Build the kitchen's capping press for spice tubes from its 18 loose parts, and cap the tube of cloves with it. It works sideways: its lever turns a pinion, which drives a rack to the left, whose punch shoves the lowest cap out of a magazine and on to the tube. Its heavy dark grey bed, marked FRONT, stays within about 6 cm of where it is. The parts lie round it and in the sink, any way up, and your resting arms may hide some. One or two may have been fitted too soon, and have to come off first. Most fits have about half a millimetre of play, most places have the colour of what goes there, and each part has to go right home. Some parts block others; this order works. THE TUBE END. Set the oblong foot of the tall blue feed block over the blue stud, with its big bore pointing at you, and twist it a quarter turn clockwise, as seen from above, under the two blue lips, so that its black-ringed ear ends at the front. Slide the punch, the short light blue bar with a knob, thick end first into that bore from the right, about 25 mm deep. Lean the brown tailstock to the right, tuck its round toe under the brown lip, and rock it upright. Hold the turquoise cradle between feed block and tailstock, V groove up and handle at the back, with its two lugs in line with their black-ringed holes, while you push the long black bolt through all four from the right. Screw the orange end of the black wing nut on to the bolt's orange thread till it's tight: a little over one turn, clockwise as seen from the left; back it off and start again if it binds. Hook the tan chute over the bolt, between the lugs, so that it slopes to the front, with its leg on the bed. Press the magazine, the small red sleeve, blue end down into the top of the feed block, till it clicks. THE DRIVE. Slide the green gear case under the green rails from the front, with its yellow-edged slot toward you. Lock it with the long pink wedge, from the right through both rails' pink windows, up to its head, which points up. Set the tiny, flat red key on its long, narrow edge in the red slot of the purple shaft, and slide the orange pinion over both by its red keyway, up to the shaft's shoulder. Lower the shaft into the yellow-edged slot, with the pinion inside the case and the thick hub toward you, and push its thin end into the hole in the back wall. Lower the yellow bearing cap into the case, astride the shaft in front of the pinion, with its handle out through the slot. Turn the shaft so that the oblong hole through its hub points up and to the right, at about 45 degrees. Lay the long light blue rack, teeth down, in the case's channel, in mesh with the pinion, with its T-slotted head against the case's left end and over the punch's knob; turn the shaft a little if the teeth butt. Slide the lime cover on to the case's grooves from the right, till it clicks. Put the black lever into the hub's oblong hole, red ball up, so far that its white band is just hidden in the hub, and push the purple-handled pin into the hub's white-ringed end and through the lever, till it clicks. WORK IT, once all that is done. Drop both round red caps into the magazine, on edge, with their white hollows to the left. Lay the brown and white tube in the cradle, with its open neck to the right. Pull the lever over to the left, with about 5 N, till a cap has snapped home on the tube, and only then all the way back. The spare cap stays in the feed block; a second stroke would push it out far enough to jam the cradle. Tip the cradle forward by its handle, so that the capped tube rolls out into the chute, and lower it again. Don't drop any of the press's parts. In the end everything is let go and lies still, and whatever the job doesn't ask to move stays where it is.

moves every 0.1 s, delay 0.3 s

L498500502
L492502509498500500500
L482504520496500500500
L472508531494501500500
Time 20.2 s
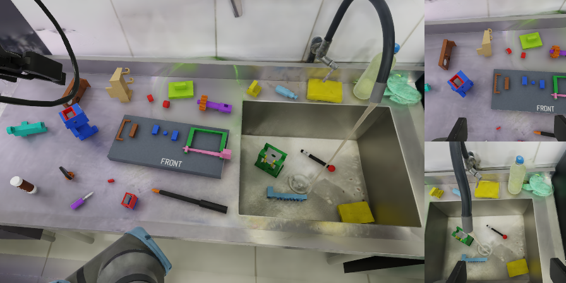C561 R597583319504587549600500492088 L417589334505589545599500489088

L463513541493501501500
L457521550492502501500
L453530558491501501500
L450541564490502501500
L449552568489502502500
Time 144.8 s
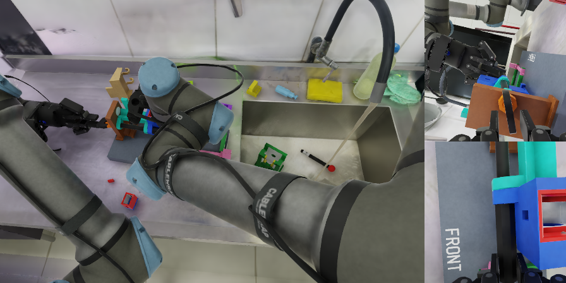C561 R463669351490598519521483596021 L404667363598500481495597475025

L496501500
L497501500
L498501501
L498501500
hold
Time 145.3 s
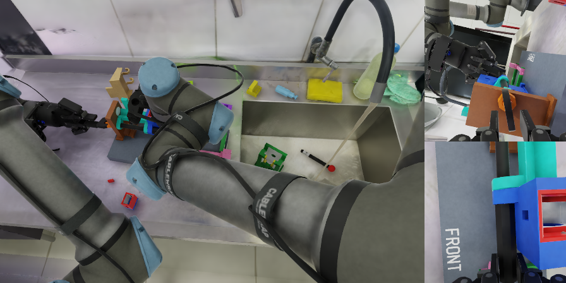C561 R463669351490598519521483596021 L403667363598500481495597475025

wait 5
R500500500500500500514
R500500500500500500512
R500500500500500500512
hold
hold
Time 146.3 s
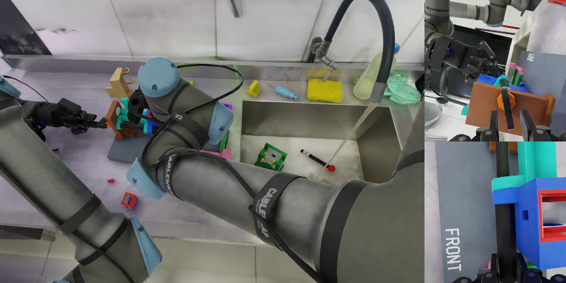C561 R463669352490598519521483596028 L403667363598500481495597475025

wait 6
R502494498
R504489497
R504487497
R503486497
R504485497
R504485497
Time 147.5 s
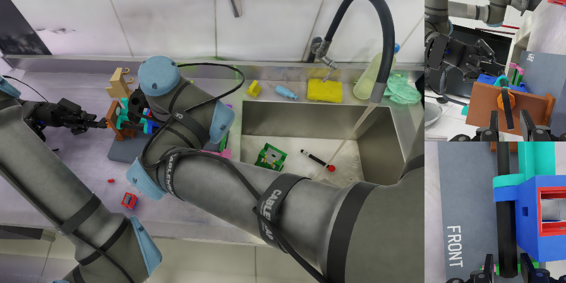C561 R464667351490598519521483596032 L403667363598500481495597475025

R502491499
R500496500
hold
hold
hold
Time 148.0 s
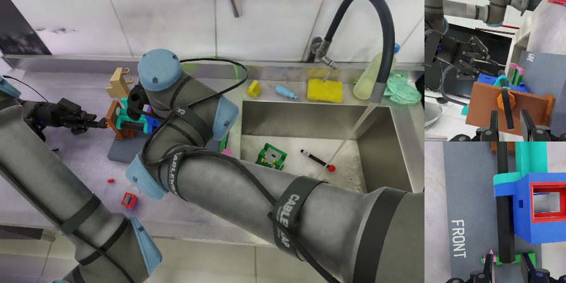C561 R465663350490598519521483596032 L403667363598500481495597475025

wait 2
R503499499501497499500
R512500494504491495500
R523500489509481489500
R533500484512474484500
R539498483514469481500
R542497484513468479500
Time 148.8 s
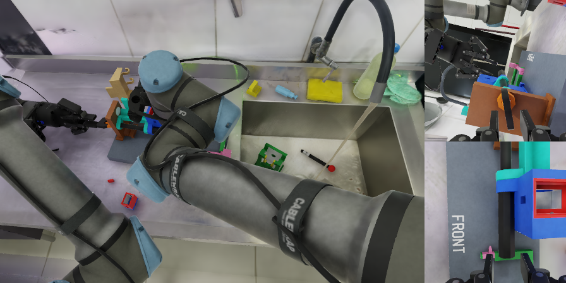C561 R469662348494597523510478597032 L403667363598500481495597475025

R540495486512470479500
R533496490510476482500
R522497493506484488500
R510499497503493495500
R503500499
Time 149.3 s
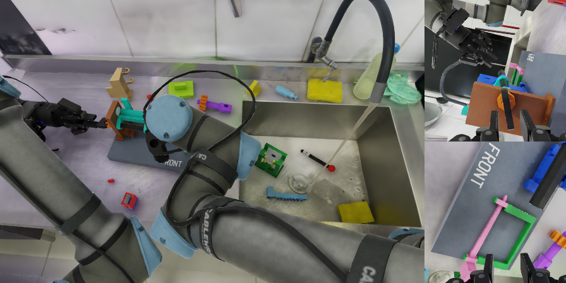C561 R484661342507591540462465586032 L403667363598500481495597475025

hold
hold
hold
R502504498501497497500
R505512495504489491500
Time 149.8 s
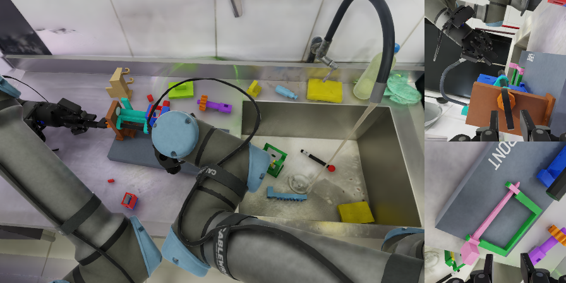C561 R488660341509589545451465580032 L403667363598500481495597475025

R510522490508479483500
R515529485512470475500
R520528483514466470500
R522522483515465468500
R522514486514468469500
R518507488512474474500
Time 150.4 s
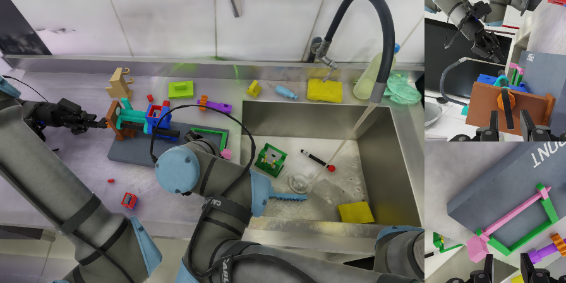C561 R492668337515581557425471559032 L403667363598500481495597475025

R512502492508483482500
R505501496504493492500
R501501499501498498500
hold
hold
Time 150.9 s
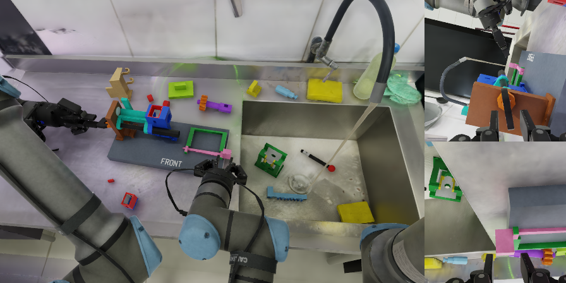C561 R500672331515562577402500519032 L403667363598500481495597475025

hold
hold
R501504504500501499510
R501506507500501499510
R501507509500501500508
R500506508
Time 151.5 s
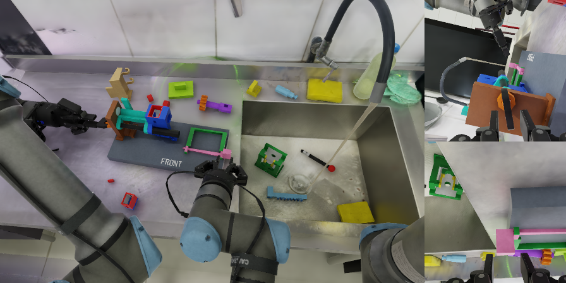C561 R500672331515562577402500519033 L403667363598500481495597475025

R501505507
R501505507
R501504506
R501505506
R500504505
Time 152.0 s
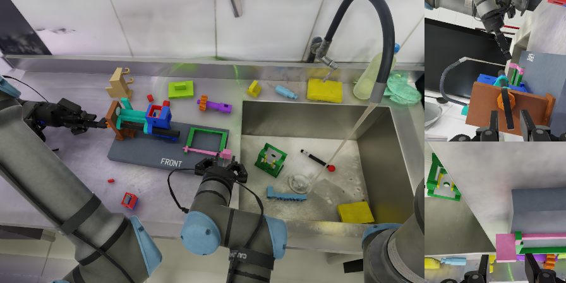C561 R501675335516562577402500520042 L403667363598500481495597475025

R500504505
R500502504
R500502504
R500502503
R500502503
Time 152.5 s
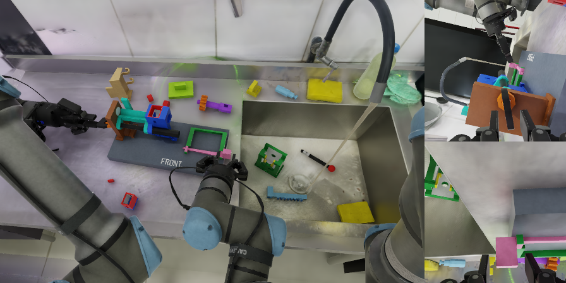C561 R501677337516562577402500520042 L403667363598500481495597475025

R501502503
R501502503
R500502503
R500501502
R500501503
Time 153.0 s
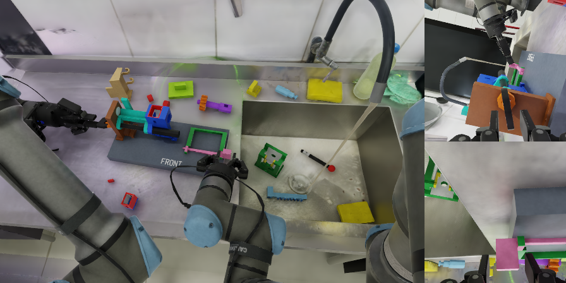C561 R502678338516562577402500520042 L403667363598500481495597475025

R500501502
R500502503
R499501501500500500460
R499500501500500500460
R499500500500500500461
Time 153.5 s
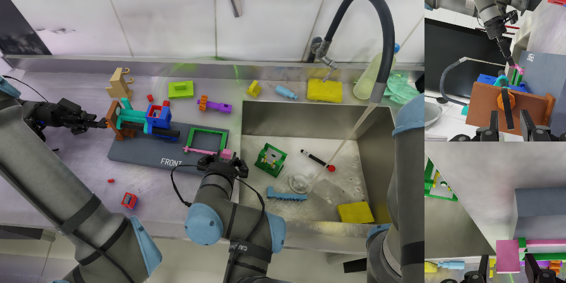C561 R502679339516562577402500520042 L403667363598500481495597475025

R499499500500500500475
R500500500500500500475
R500500500500500500475
hold
hold
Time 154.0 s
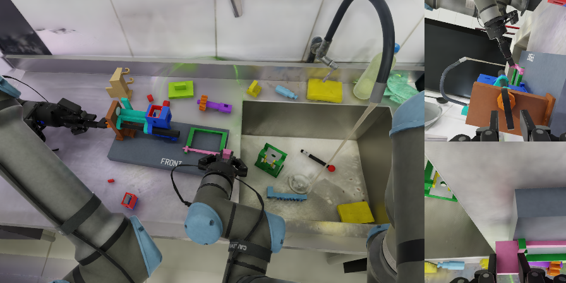C561 R502679339516562577402501520025 L403667363598500481495597475025

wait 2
R501500500
R502500500
R502500500
R503500500
R503499500
R503499500
R502500500
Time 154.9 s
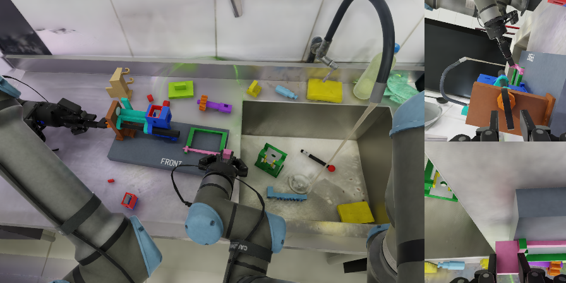C561 R502679339516562577402500520025 L403667363598500481495597475025

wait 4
R506500498
R512500497
R511499498
R510499498
R512499498
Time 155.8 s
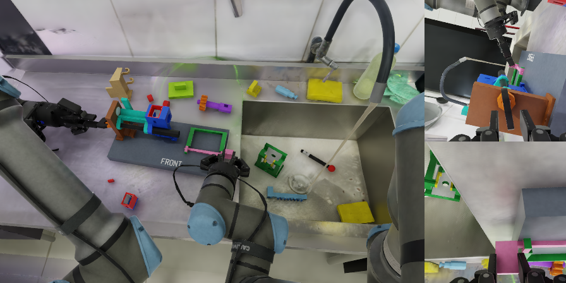C561 R504679339516562577402501520025 L402667363598500481495597475025

R516500496
R516500497
R512500497
R513499498
R514499497
